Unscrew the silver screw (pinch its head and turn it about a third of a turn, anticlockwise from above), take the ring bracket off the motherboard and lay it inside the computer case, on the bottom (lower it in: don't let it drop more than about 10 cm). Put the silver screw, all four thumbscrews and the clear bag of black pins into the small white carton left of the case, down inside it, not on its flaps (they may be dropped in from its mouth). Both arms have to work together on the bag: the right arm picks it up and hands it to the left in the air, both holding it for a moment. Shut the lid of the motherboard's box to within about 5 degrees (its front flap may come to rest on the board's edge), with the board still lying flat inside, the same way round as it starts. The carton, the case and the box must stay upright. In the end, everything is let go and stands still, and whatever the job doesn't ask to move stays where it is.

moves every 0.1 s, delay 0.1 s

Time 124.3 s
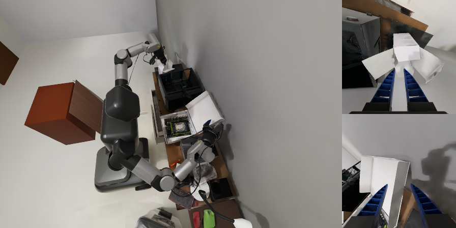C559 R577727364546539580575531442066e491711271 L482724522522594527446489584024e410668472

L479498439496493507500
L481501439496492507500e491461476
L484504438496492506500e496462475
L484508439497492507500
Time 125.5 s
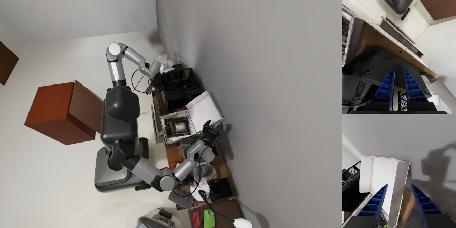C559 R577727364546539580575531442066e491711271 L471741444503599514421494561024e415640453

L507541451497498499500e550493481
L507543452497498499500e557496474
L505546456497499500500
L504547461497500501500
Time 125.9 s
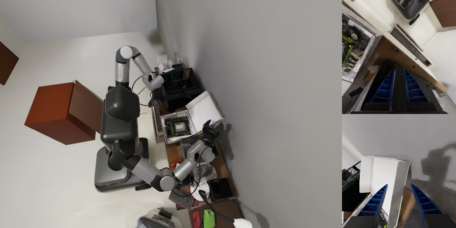C559 R577727364546539580575531442066e491711271 L475756427506599510418499557024e433638445

L502542475
L501536488
L500520496e519515500
L499506500e504509511
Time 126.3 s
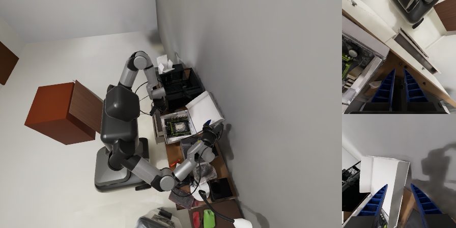C559 R577727364546539580575531442066e491711271 L476771418505600508418499557024e452641432

L502500498
L502499499
L502499499
L502499499
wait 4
L500509501499500499500
L500518501498500500500
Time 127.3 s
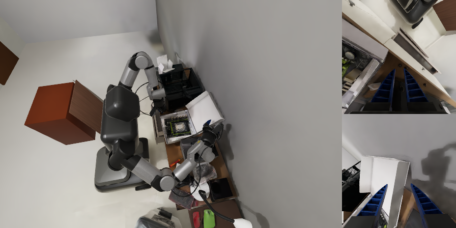C559 R577727364546539580575531442066e491711271 L476773417505600507418500557024e453644435

L496519503e509520517
L498515502e505519521
L499509499
L498506499
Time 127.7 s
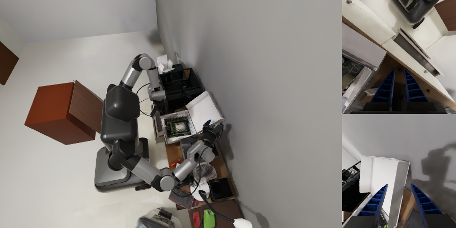C559 R577727364546539580575531442066e491711271 L476779418505600506418500557024e456650439

L499503500
Le499503506
Le498503506
hold
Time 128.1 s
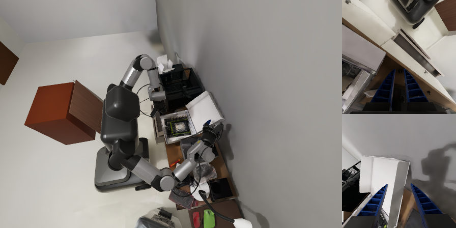C559 R577727364546539580575531442066e491711271 L476780418505600506418500557024e457651440

hold
hold
L499500500499500500476
L499500500499500500476
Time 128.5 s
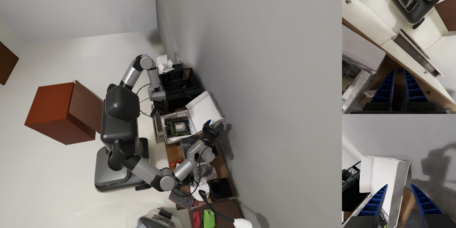C559 R577727364546539580575531442066e491711271 L476779418505600506418500557018e456651441

L499498500500500500488
L499499501500500500491
L499499501500500500491
L499500501500499500491
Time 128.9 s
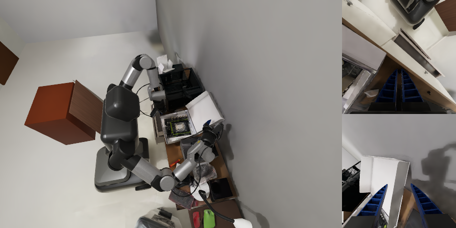C559 R577727364546539580575531442066e491711271 L476779418505600505418501557010e456651441

hold
hold
L497479504501501500491
L496459507502502500491
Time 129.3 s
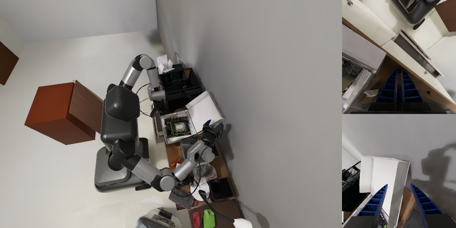C559 R577727364546539580575531442066e491711271 L475778418504600505418500557010e453650442

L496447518505503500491
L493444529507505500491
L491446538507506501491e437499536
L491450542507506502491e442512537
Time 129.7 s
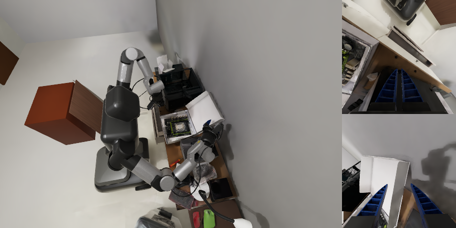C559 R577727364546539580575531442066e491711271 L471755430502599515424492564010e432643451

L494455547506505503491
L496458550506505504491
L499463554505504505491
L501466556504504506491
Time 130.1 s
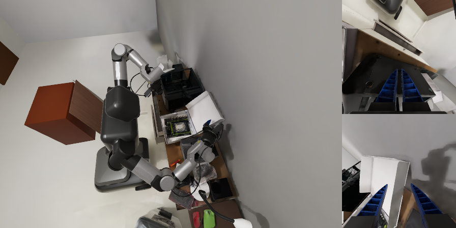C559 R577727364546539580575531442066e491711271 L468740449497597524430481569010e416649461

L503470558503503506491e489506504
L505473560503503505491e495497498
L507476563503502503491
L509480563502502502491
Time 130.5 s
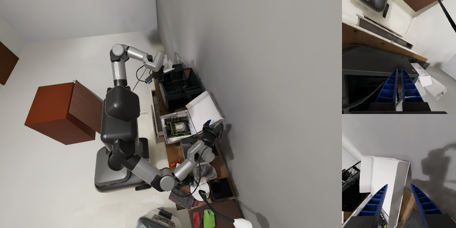C559 R577727364546539580575531442066e491711271 L470726476491595529439472574010e413652464

L513485563500503499491
L515488564500504497491e512496496
L519494564499504494491e515497497
L518497565500504493491
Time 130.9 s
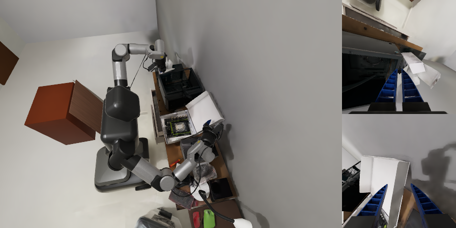C559 R577727364546539580575531442066e491711271 L477721502498596529444475579010e417653464

L518506564499505491491
L519512562499505489491
L512525557499505489491
L508534552499505489491
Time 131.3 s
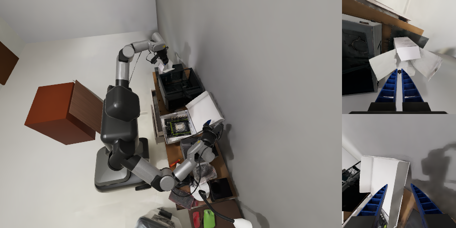C559 R577727364546539580575531442066e491711271 L486726527516595527450484585010e424658466

L502540534499502494491
L497542519500500498491
L500525504
L498509501
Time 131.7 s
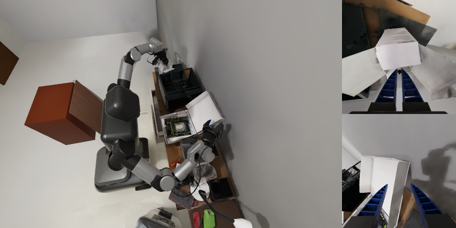C559 R577727364546539580575531442066e491711271 L486740536522594526452488587010e428665469

hold
hold
hold
hold
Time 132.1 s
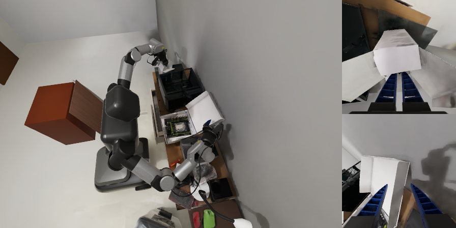C559 R577727364546539580575531442066e491711271 L487740536523594526451488587010e428666469

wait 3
L500500500500500500515
L500500500500500500515
L500500500500500500511
hold
hold
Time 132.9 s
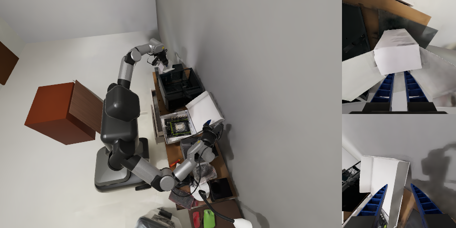C559 R577727364546539580575531442066e491711271 L487740536523594526452488587024e428666469

hold
hold
L498483494
L497465489500500502500
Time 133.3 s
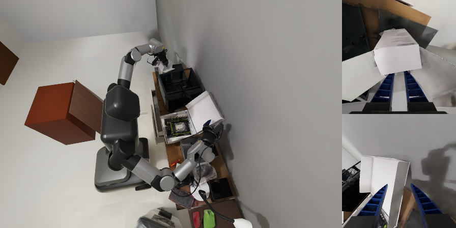C559 R577727364546539580575531442066e491711271 L486739536522594526451488587024e428665469

L498461472500501505500
L497466457500501508500
L497476444498503508500
L495484440498504508500
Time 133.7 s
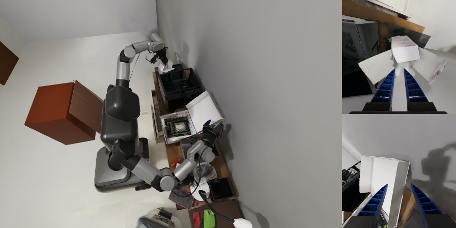C559 R577727364546539580575531442066e491711271 L483725520511596525453483587024e421658467

L493493438498504507500
L492497437499504507500
L490501437499505505500
L488502438500506504500
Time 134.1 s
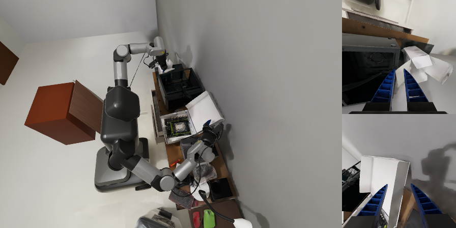C559 R577727364546539580575531442066e491711271 L480723497503597523457481588024e415656466

L487505439501507502500
L486507440502508500500e484495497
L486513440501508499500
L488517441500508498500
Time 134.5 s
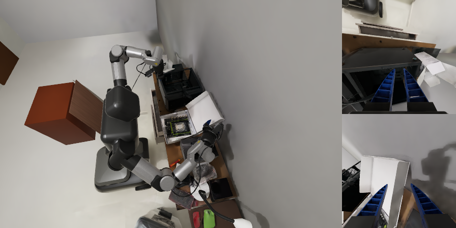C559 R577727364546539580575531442066e491711271 L474726472502597524465479591024e409656466

L492525443498507499500
L495531445496507500500e510481488
L497538447493506501500e519475484
L497541452493505502500
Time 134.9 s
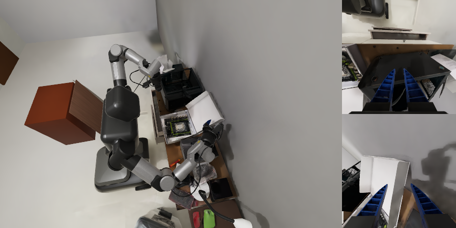C559 R577727364546539580575531442066e491711271 L472738446507598517473485595024e413651463

L499545454492505502500
L500547457493505502500
L499550464493504502500
L499553469494503502500e554505485
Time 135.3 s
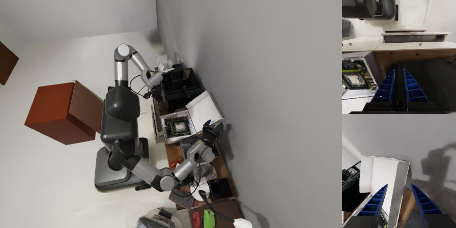C559 R577727364546539580575531442066e491711271 L474757428508600506479496598024e428646456

L497546481496502503500
L495538490498502503500
L498520497
L498507499
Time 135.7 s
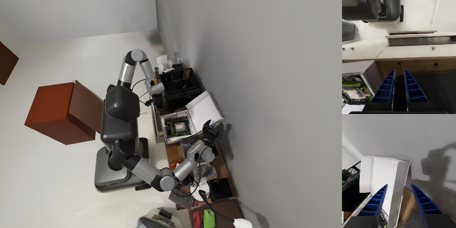C559 R577727364546539580575531442066e491711271 L473771423505600502480499598024e442648451

hold
hold
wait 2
L500509500500501499500
L501518501
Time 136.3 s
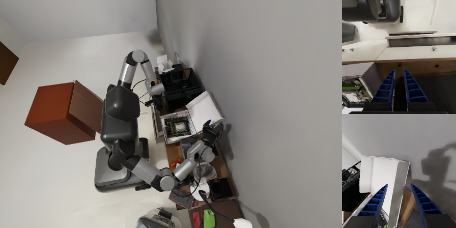C559 R577727364546539580575531442066e491711271 L474773423507600502481499598024e444649450

L497518501
L498514501
L499508500
L499505500
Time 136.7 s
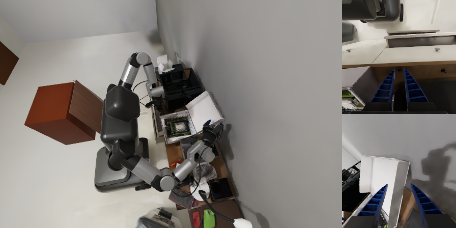C559 R577727364546539580575531442066e491711271 L473779424506600502481499598024e448652450

L500502500
hold
hold
hold
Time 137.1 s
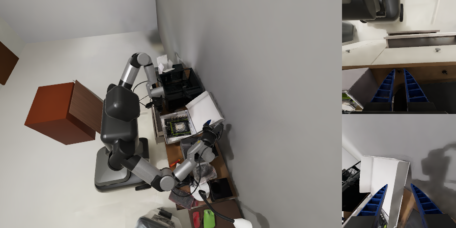C559 R577727364546539580575531442066e491711271 L474779424506600502481499598024e449652450

L500501500500501500476
L500502500500501500476
L500501500500500500489
L500500500500500500491
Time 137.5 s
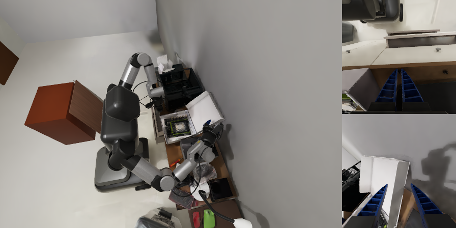C559 R577727364546539580575531442066e491711271 L474779423506600502482499598010e448652450

L498481504500499500491
L497463508501499500491
L498452522503496500491
L496450533504495501491
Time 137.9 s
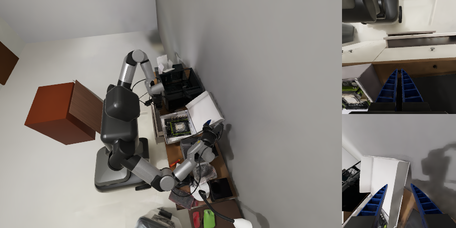C559 R577727364546539580575531442066e491711271 L472770427504600504482497598010e440648452

L496452539503494502491
L496454542503494502491e446521531
L496456544502494503491e455530529
L496458544500495504491
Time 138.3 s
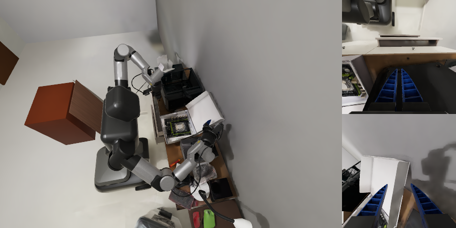C559 R577727364546539580575531442066e491711271 L469751444498599510475489596010e418650462

L498460547500495504491
L499463549499495504491e488500500
L502467552499495502491e495488493
L502468557501495501491
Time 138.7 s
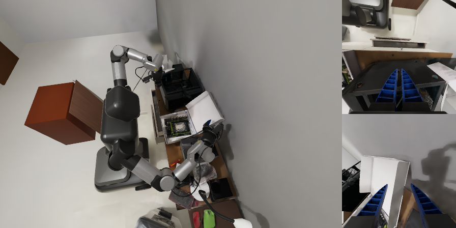C559 R577727364546539580575531442066e491711271 L467735464491599510471488595010e410657467

L506474558502495499491
L511479559503495497491e511491494
L514485560504495494491e514491494
L517488561504495493491
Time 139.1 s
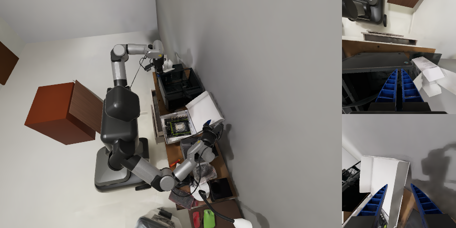C559 R577727364546539580575531442066e491711271 L471725488494599512465486593010e412654465

L518494561504495491491
L520497561505495490491
L519505560505496489491
L519510559505496489491
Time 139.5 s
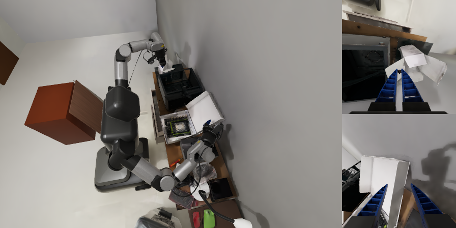C559 R577727364546539580575531442066e491711271 L481722516510598520458486590010e421656465

L514523554504496490491
L512533550504496490491
L504540532502497494491
L499540516501498498491
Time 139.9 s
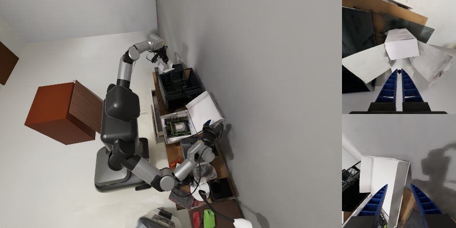C559 R577727364546539580575531442066e491711271 L487733535523594525452488587010e428662467

L499524504
L497509501
hold
hold
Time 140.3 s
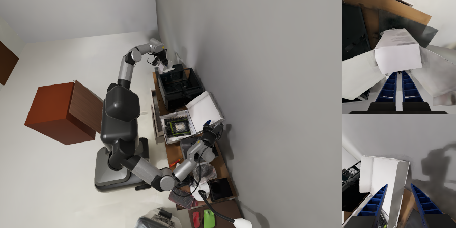C559 R577727364546539580575531442066e491711271 L487739536523594525452488587010e429665469

hold
L500500500500500500515
L500500500500499500515
L500500500500499500512
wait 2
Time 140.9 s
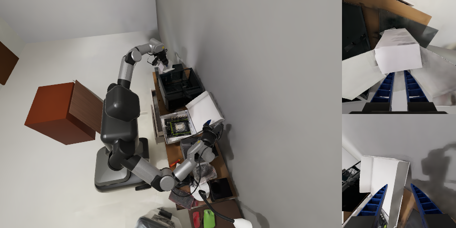C559 R577727364546539580575531442066e491711271 L487739536523594525451489587024e429665469

hold
hold
L497482495500500502500
L494464490501500503500
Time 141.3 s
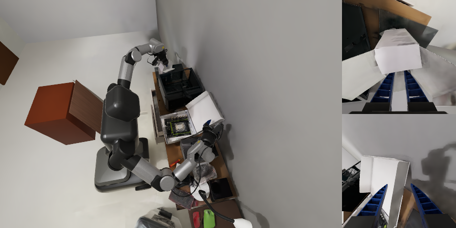C559 R577727364546539580575531442066e491711271 L486737535521594525451487586024e427663468

L491460474501499506500
L485466460500498510500
L483475449499500511500
L480482446499500511500
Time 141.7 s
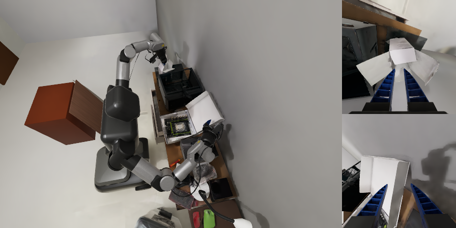C559 R577727364546539580575531442066e491711271 L480725524509596527451481585024e422657466

L478493442497501510500
L477500441497502508500
L478509441497503504500
L481514441497504501500
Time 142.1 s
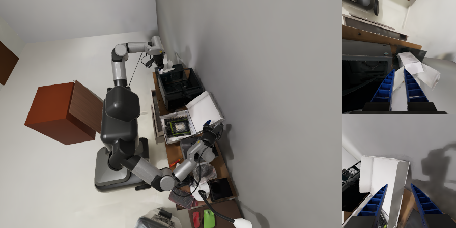C559 R577727364546539580575531442066e491711271 L470723500496597523454477586024e412651463

L486523443497505497500e474477480
L489528446498506494500e477475477
L491538451498505493500
L498545454497504492500
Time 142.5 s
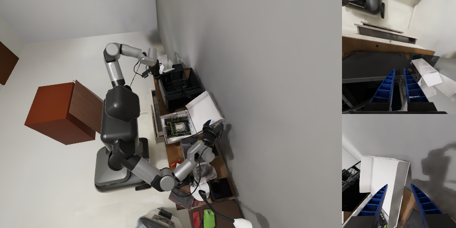C559 R577727364546539580575531442066e491711271 L466734478504598520458483589024e402646458

L502551459495503493500
L504553462494503493500
L504555467493502494500
L503555472493502496500
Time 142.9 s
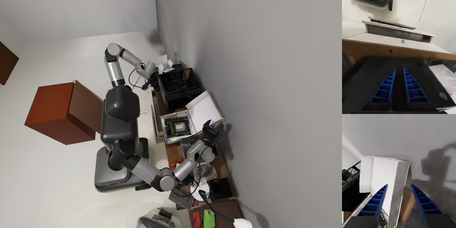C559 R577727364546539580575531442066e491711271 L469756460518598513461495592024e403651462

L501548482496501498500
L499540489
L498521495
L499507498
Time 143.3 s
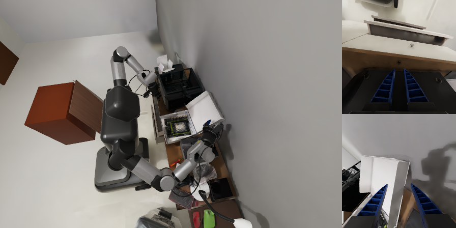C559 R577727364546539580575531442066e491711271 L469772455520598509461499592024e407661469

hold
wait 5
L501509500499500500500
L502518500499501499500
L500518500
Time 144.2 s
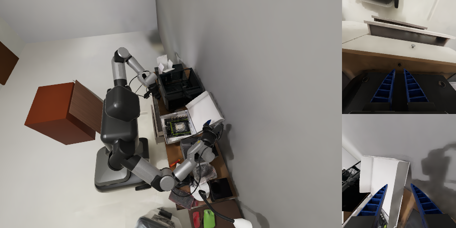C559 R577727364546539580575531442066e491711271 L470775456521597509462500593024e408665471

L499515499
L500509500
L499506500
L499503501
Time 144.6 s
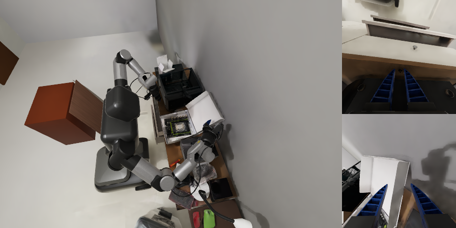C559 R577727364546539580575531442066e491711271 L471779456521597508462500593024e409670473

L498502500
hold
hold
R506506512 L499500500499500501476
